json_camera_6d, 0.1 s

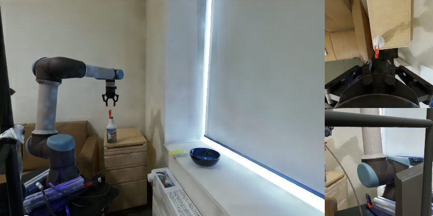R -442 -28 1376, -4 99 17, 98 1 21, 48. Camera 530, 1 -99 -14
{"arm": {"position": [-0.442, -0.028, 1.376], "rotation": [-0.204, -0.172, 0.964, 0.978, 0.006, 0.208], "gripper": 0.048}}

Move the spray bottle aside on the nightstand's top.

{"arm": {"position": [-0.467, -0.013, 1.448], "rotation": [-0.196, -0.139, 0.971, 0.980, -0.009, 0.196], "gripper": 0.048}}
